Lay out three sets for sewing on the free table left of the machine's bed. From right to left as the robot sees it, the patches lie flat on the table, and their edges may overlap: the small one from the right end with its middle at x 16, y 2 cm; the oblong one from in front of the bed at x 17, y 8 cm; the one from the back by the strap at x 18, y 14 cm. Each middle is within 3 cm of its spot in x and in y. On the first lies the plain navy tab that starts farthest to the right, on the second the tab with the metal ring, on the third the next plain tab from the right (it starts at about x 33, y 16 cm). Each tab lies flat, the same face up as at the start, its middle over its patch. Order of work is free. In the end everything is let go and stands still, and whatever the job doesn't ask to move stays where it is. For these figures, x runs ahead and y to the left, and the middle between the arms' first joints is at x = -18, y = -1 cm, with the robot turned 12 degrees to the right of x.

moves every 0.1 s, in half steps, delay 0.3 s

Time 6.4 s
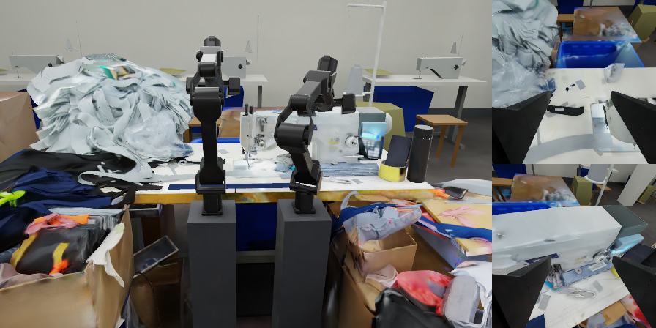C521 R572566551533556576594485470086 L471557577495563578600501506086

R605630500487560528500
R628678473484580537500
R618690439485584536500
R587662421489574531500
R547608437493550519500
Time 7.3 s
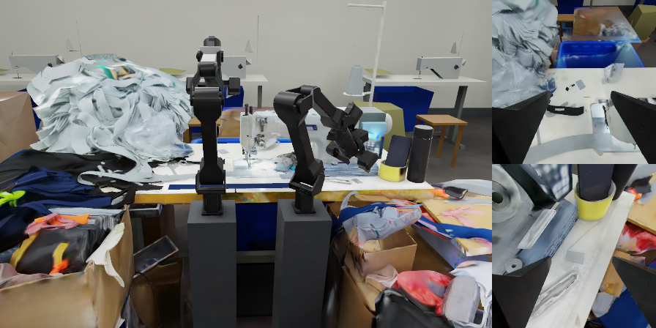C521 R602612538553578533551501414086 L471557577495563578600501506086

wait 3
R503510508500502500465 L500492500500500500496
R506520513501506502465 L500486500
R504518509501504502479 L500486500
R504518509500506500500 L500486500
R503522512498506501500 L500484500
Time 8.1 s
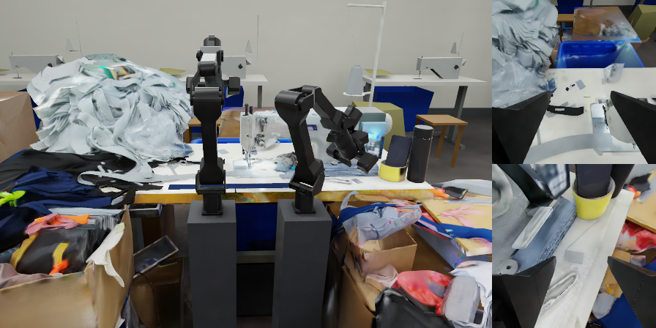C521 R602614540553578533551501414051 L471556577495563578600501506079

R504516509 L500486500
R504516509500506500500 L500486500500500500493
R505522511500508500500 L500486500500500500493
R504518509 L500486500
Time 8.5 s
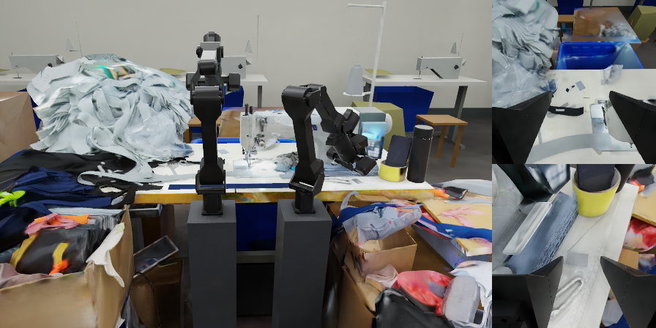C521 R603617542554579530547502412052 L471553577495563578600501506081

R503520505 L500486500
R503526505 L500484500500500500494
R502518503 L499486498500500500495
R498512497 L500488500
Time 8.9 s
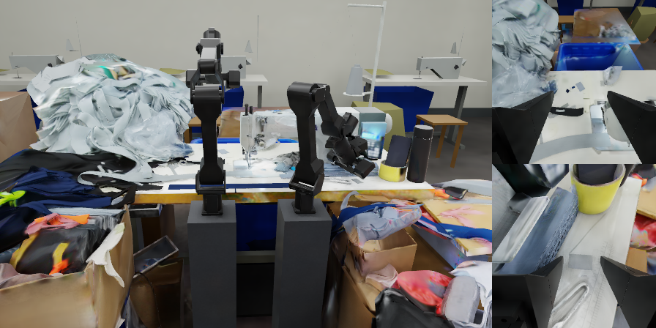C521 R603622543555579528544502410052 L471550577495563578600501506073

R493512493 L502482499
R494510494 L500480500500500500493
R499504498 L499478498500500500493
R499504498500500500476 L500480500500500500493
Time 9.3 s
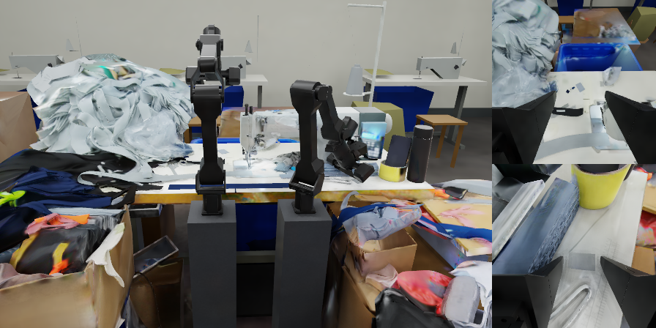C521 R603624543555579528544501410052 L471548577495563578600501506069

R499504498500500500476 L500478500
R500502500500500500488 L500478500500500500494
R497502499498498501493 L500478500
R497502499498498501493 L502488499
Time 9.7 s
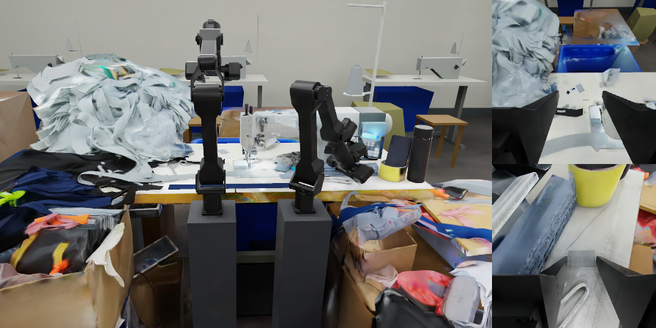C521 R603624542556578528543501410035 L471543577495563578600501506057

R501490504500500500493 L499488498
R502482503 L499482498
R504478502 L500484500500500500493
R502484496 L500492500500500500493
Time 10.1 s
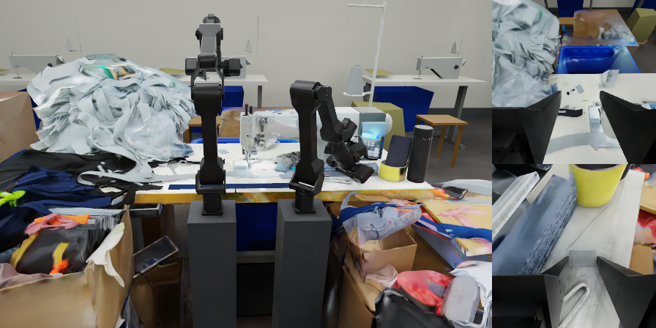C521 R603624543555578528544501410035 L471540577495563577600501506054

R501488497 L500496500
R499490496 L500496500
R501488497 L500494500
R501488497
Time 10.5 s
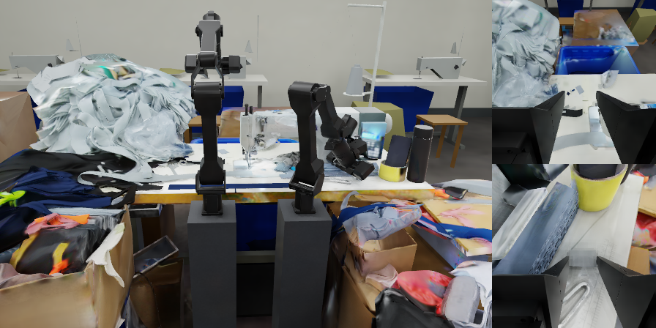C521 R603621543555578528544501410035 L471539577495563577600501506049

R501488497501498497490 L500496500
R501490494 L500496500
R501490494 L500496500
R501490497 L500494500
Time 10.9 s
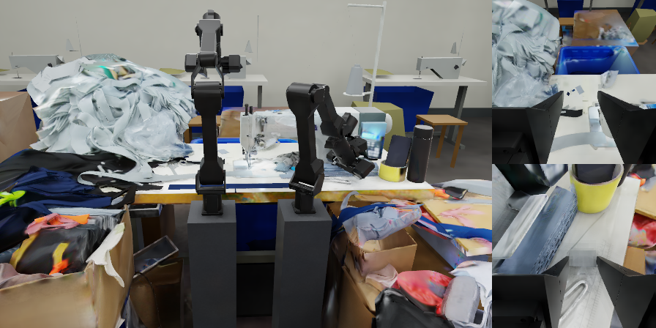C521 R603619542556578529545501411035 L471538577495563577600501506047

R501488497499500498504 L500496500
R499490496 L499496498
R501490497499500498490 L500494500
R502492499 L500496500
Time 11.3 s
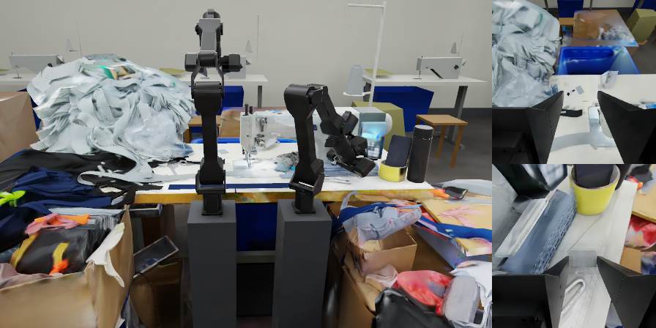C521 R603618542556578529545501411035 L471538577495563577600501506047

hold
R502498499500500500504
hold
hold
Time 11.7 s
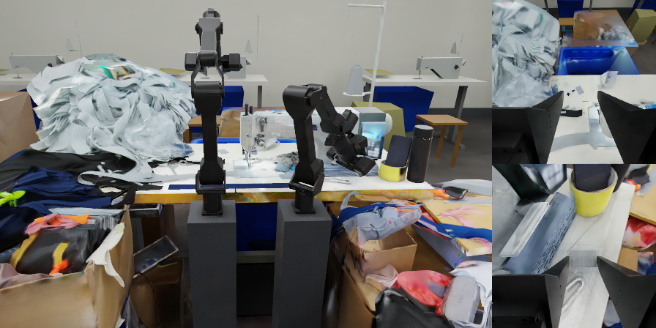C521 R603617541556578529545501411035 L471537577495563577600501505047

R500500500500500500490
hold
R492496503500498500490
R468490509501492502504
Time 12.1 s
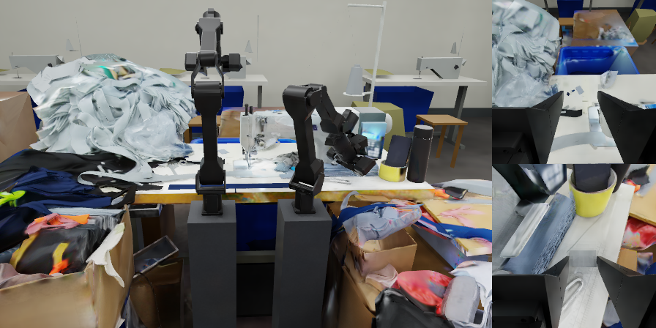C521 R603617541556578529545501411035 L471537577495563577600501505047

R438480515502484503500
R412474513502478503500
R392474504502472503490
R385474490503470505490
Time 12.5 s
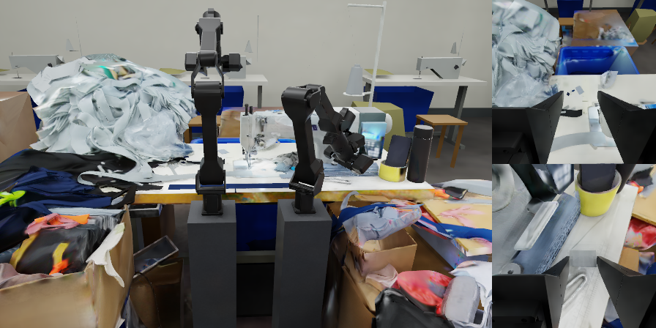C521 R594613543553578534552502415035 L471537577495563577600501505047

R387478479502468506490
R399484466502468506504
R415494458502470506500
R435496459502474503490
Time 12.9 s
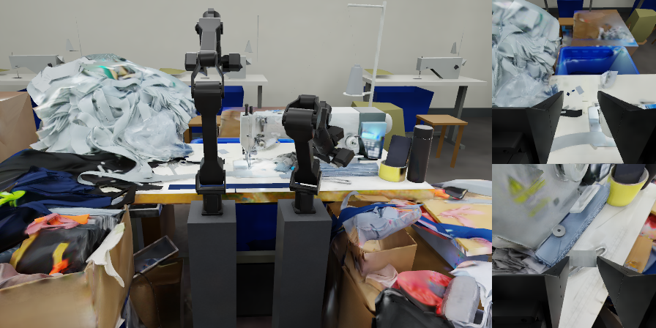C521 R572608541542579546569505428035 L471537577495563577600501505047

R453500466501480502490
R476502478501488502490
R492502488499496503504
hold
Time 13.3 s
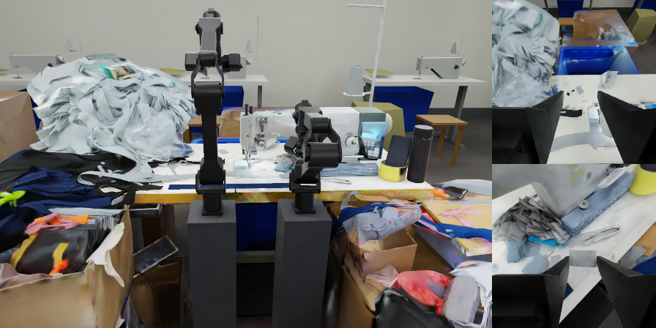C521 R560607534532579553580508440035 L471537577495563577600501505047

hold
R500502500499500498490
hold
hold
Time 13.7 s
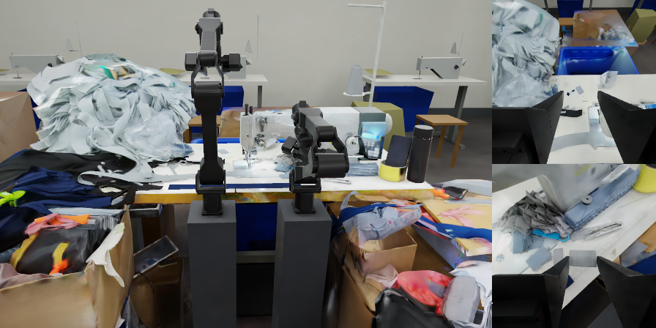C521 R560607533531579553580509441035 L471537577495563577600501505047

R500500500501502502504
hold
hold
R497498502499498498490
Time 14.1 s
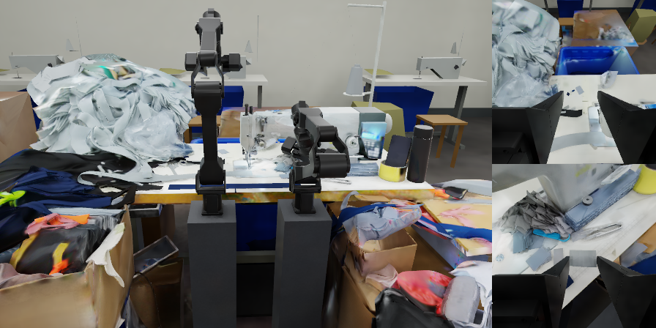C521 R560607533531579554580509441035 L471537577495563577600501505047

R484490506496492501490
R469478511491486504490
R451470516485480503504
R435466521481474503500
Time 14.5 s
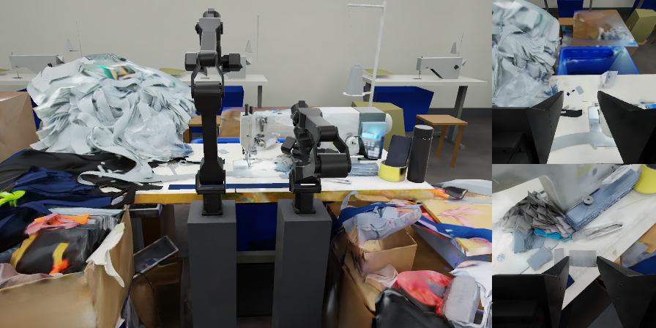C521 R558605534529580553582508444035 L471537577495563577600501505047

R421464521478470500500
R408462520476470497490
R396464516475466495490
R387468510477466491490
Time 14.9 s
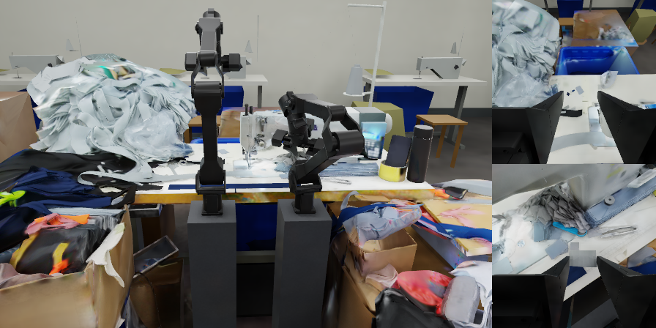C521 R544599538519587545592501460035 L471537577495563577600501505047

R380474500480466487504
R378482490480468484500
R386490480485472484500
R396494473489474483490
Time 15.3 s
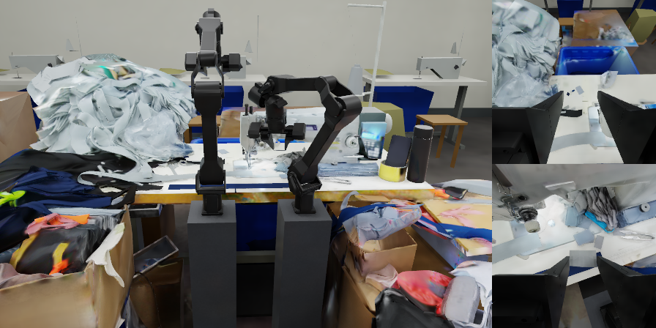C521 R524594539516592536598491480035 L471537577495563577600501505047

R412498469493478486490
R435502474495484489490
R462502482496490493504
R487500494
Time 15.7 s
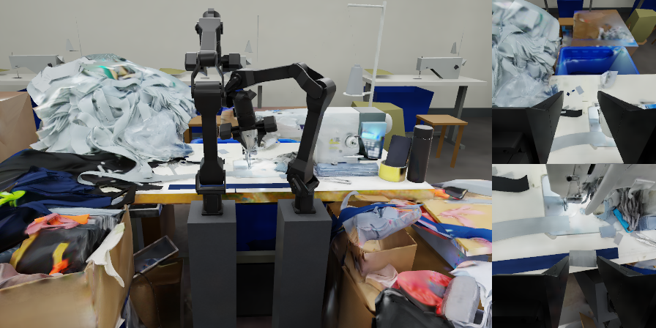C521 R501593533521593531597478501035 L471537577495563577600501505047

hold
R500500500500500500490
hold
hold
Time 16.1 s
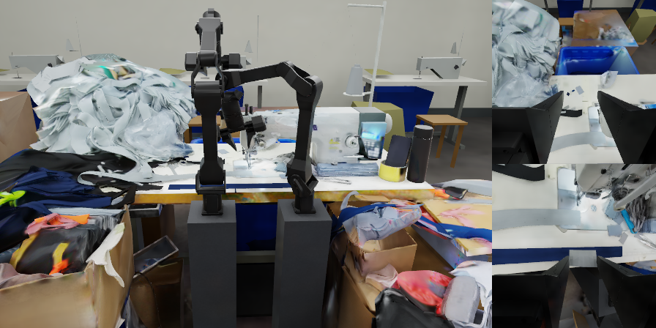C521 R498593532522593531597476504035 L471537577495563577600501505047

R500500500500500500504
hold
hold
R500500500500500500490
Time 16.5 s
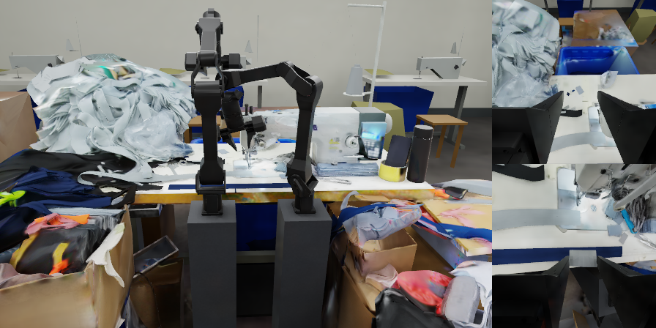C521 R498593532522593531597476504035 L471537577495563577600501505047

R493504507501506502490
R474512527505520504490
R454524554508538509504
R440538580512552514500
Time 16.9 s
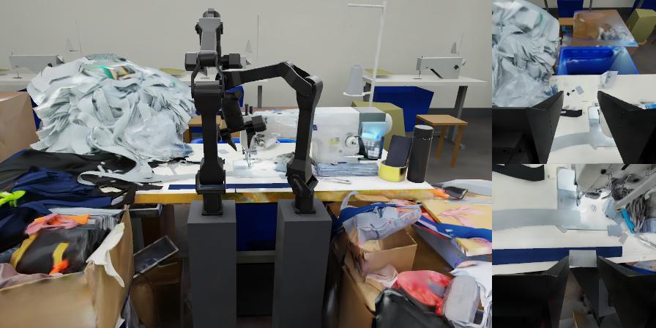C521 R498593532522593531597475504035 L471537577495563577600501505047

R438554601514564517500
R442568611517568518490
R451578611517566518490
R466578601515560516490
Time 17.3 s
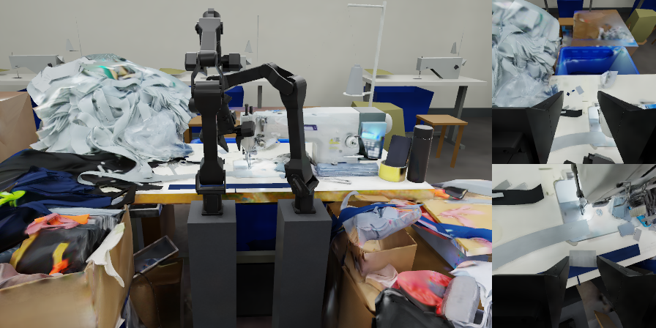C521 R486603549526592529592486464035 L471537577495563577600501505047

R478566582513548513504
R488542551507530507500
R494516521504512502500
R499502506500502500490
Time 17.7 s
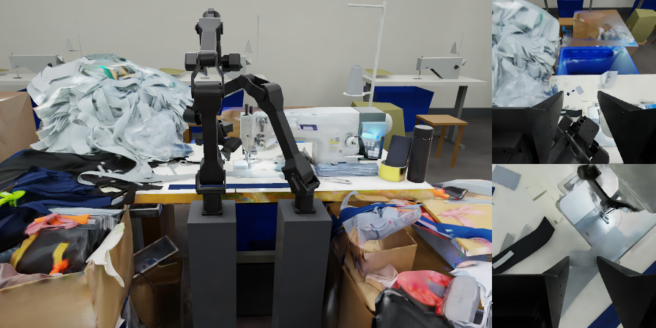C521 R481617566528592528574498432035 L471537577495563577600501505047

hold
hold
R502500499500500500504
hold
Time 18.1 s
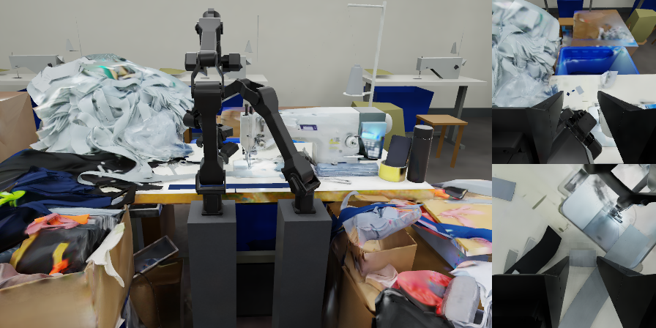C521 R480619569529592527570499429035 L471537577495563577600501505047

hold
R498500501501500502490
hold
hold
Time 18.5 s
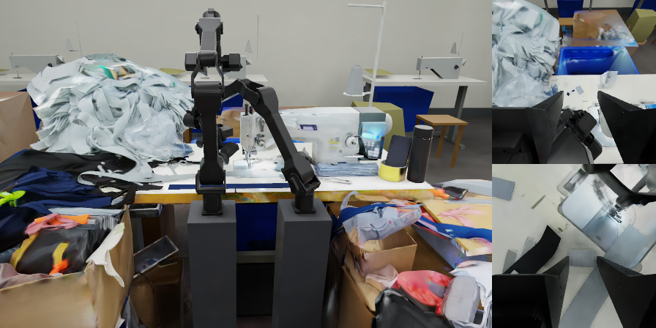C521 R480619569529592527570499429035 L471537577495563577600501505047

R500500500500500500504
hold
R498508501
R496516505502500499490
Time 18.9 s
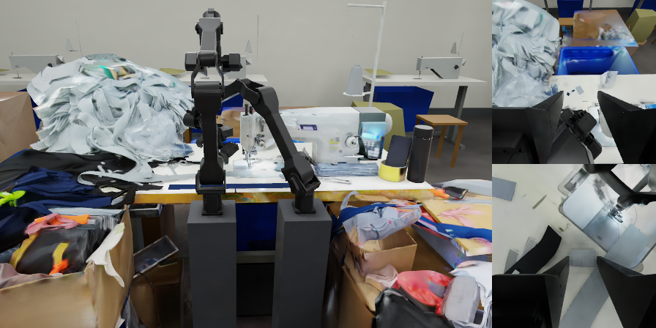C521 R480619569529592528570500429035 L471537577495563577600501505047

R496518505
R498514504
R498514501500500500504
R500510500
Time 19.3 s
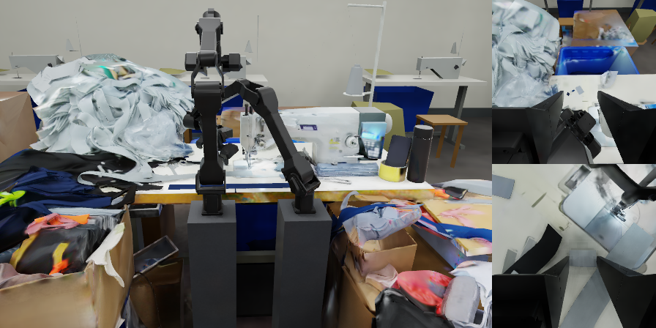C521 R479621569529592528570499429035 L471537577495563577600501505047

R500506500
R500502500500500500515
R500502500500500500515
R500502500500500500510
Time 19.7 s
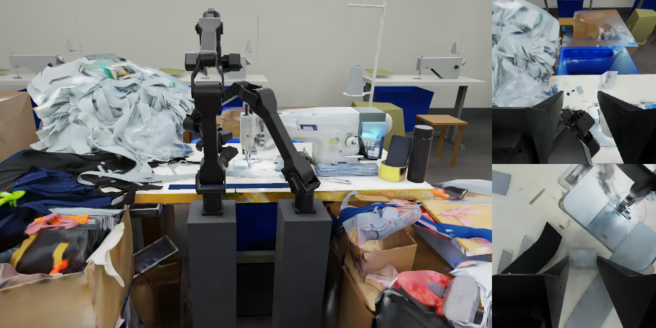C521 R479623569529592528570499429035 L471537577495563577600501505047

hold
R500488500
R502478499
R496472493500494500484
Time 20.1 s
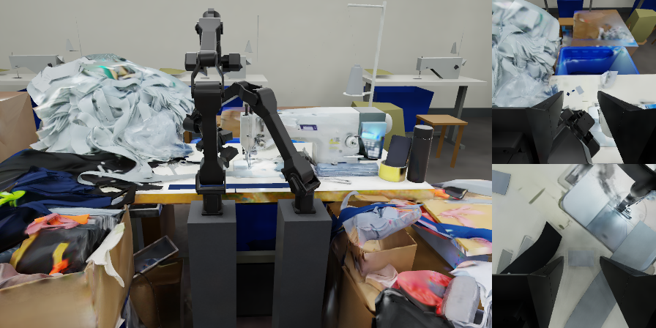C521 R479623569529592528570500429051 L471537577495563577600501505047

R491474487502486499484
R487476484503482501500
R495486489502488499505
R498496497
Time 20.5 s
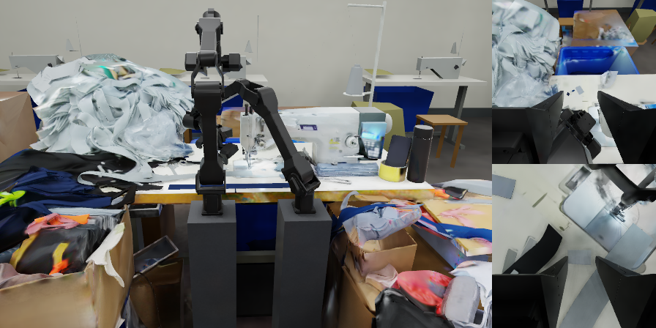C521 R478618567528591530574499433033 L471537577495563577600501505047

hold
hold
hold
hold
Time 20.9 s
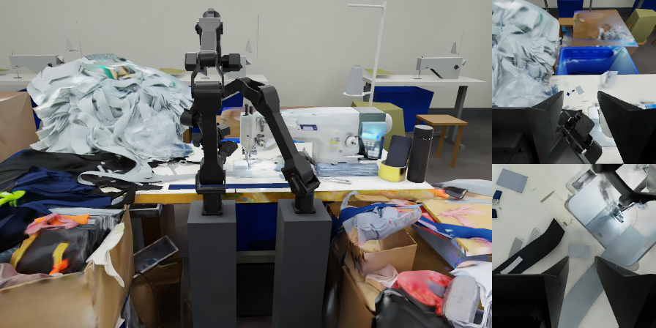C521 R478617567527591531577499436036 L471537577495563577600501505047

R504494492499498498500
R514484467496488493500
R528472433491476489500
R547462404486464483500
R566460386484458479500
R581462376482452476500
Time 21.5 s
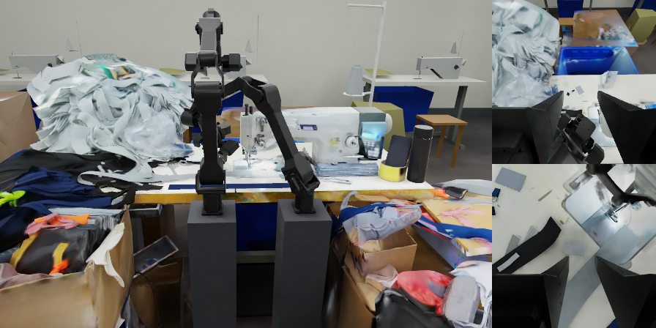C521 R480614561527591531581495442036 L471537577495563577600501505047

R596472381482450473500
R603480391482452473500
R603490405483456475500
R590498426487462480500
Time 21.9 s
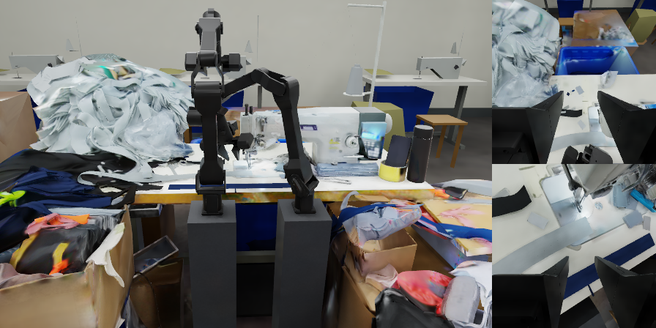C521 R498605535532590530594474476036 L471537577495563577600501505047

R573502447490470485500
R547502469493480490500
R517502489498492497500
R503500498
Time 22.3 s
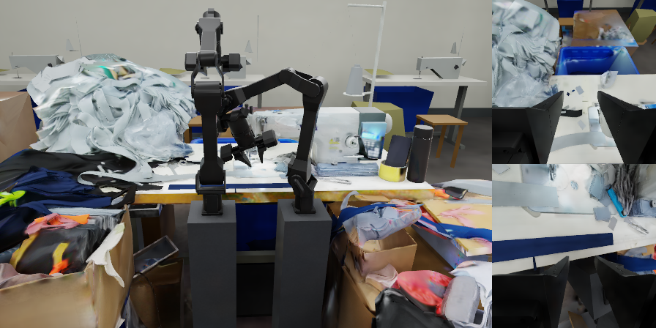C521 R513604522536588531593462500036 L471537577495563577600501505047

hold
hold
hold
hold
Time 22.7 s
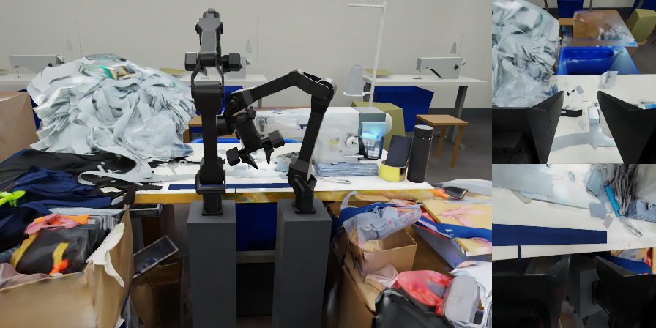C521 R516604521537588531592461503036 L471537577495563577600501505047

hold
R502504503498502501500
R508508512501506504500
R517516522502512511500
R528524532506518516500
R537528541508522519500
R545530547512526521500
R554530548516528521500
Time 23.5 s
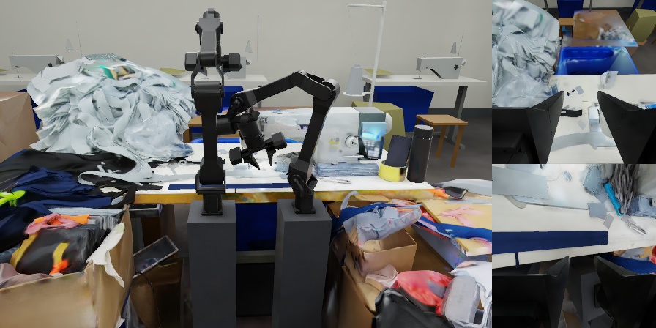C521 R520607526532590529595468493036 L471537577495563577600501505047

R563530547519530521500
R568530544521530517500
R570526537523530513500
R568522530524528511500
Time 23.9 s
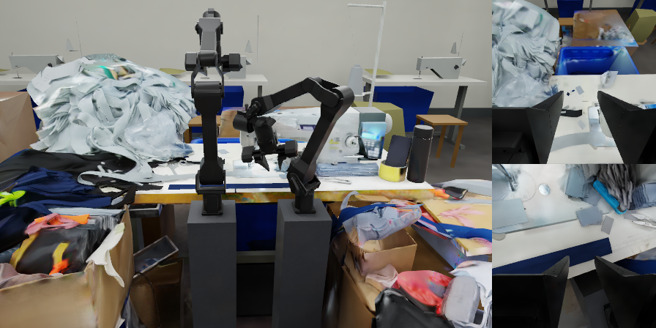C521 R531613535525591533595485471036 L471537577495563577600501505047

R563516523522526507500
R557514517518520502500
R543510510514516500500
R525506505510510501500
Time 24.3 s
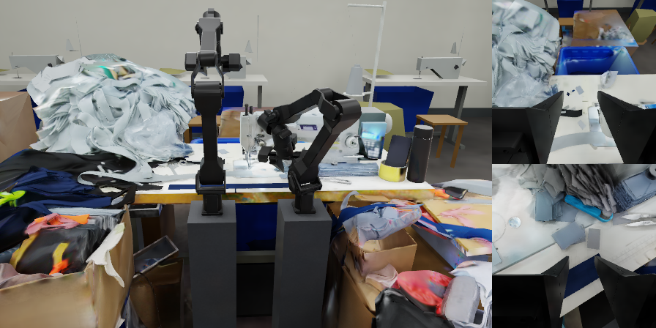C521 R543617541525587542589496454036 L471537577495563577600501505047

R511502502
hold
hold
hold
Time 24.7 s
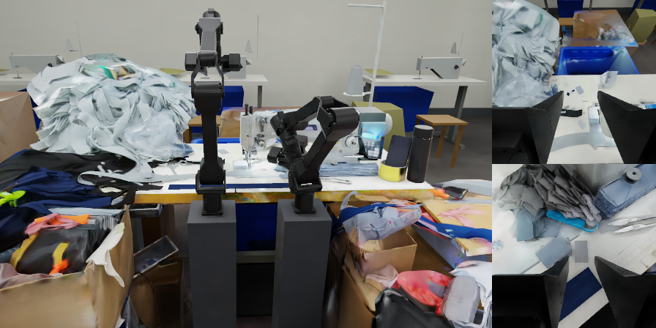C521 R549618542528584546585501447036 L471537577495563577600501505047

hold
R503504505500500500470
R508508512500500500470
R510510515500498500485
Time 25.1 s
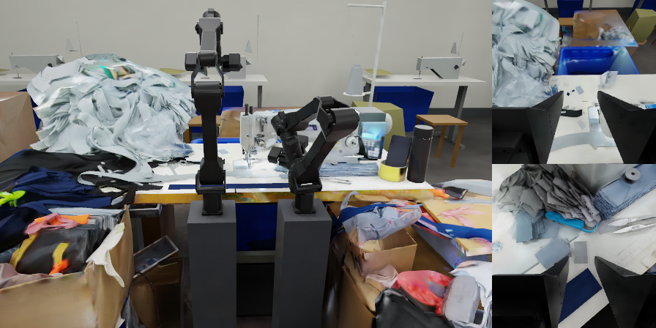C521 R549619542528584546585501447028 L471537577495563577600501505047

R510510515500500500506
R509510513500500500506
R509510513499500498505
R507514510499500498505
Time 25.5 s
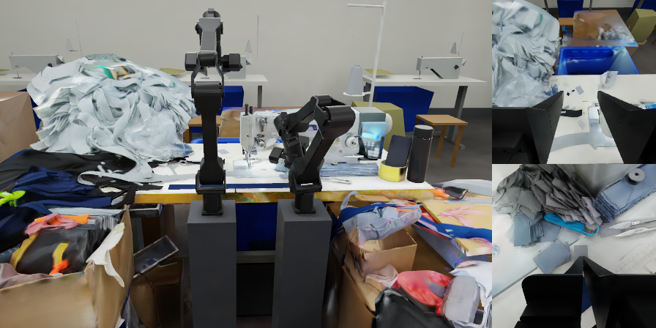C521 R551620545528584546585501448001 L471537577495563577600501505047

R503516508
R501516497
R499514491
R499510491
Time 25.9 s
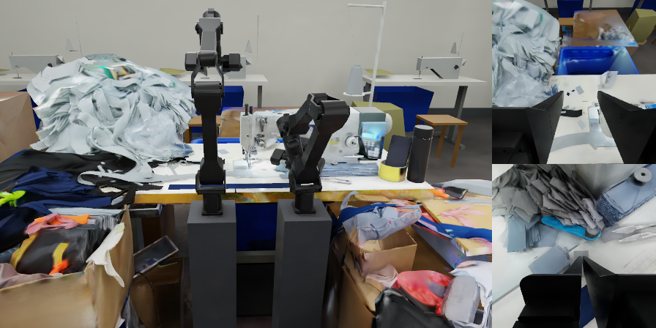C521 R552623547528584546585500448002 L471537577495563577600501505047

R501502497
R508500497
R514502496
R516502494
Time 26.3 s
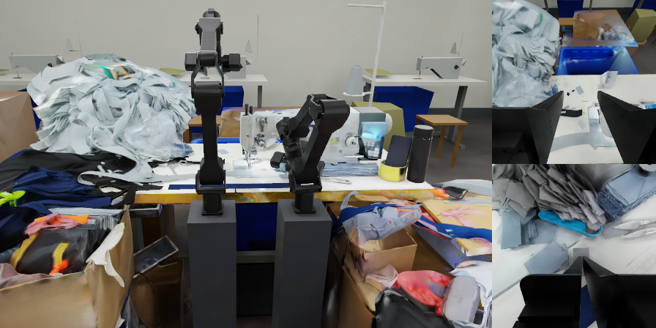C521 R552624546528584546585501448002 L471537577495563577600501505047

R516502494
R511502495
R508502497
R506500498
